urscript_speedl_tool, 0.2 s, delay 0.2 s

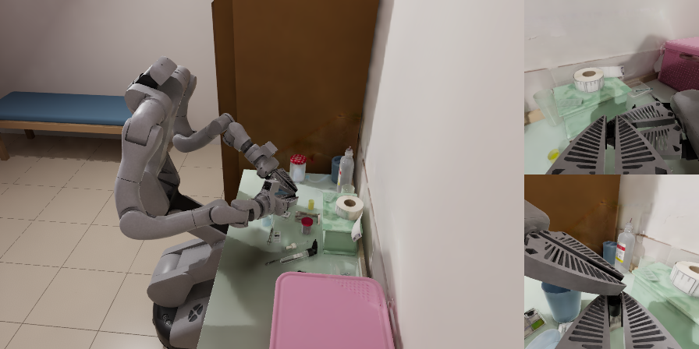R 125 974 1255, 59 37 71, 79 -10 -61, 20. L 122 938 1260, 71 48 -51, -58 0 -81, 13. Camera 1122, 0 56 83, 100 0 0

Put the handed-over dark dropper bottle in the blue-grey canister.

speedl(in_tool([0.002, -0.002, 0.003, 0.00, 0.01, -0.01]), a=5) # right
rq_move(169) # right
speedl(in_tool([-0.004, -0.003, 0.001, 0.00, 0.00, 0.00]), a=5) # left
rq_move(255) # left
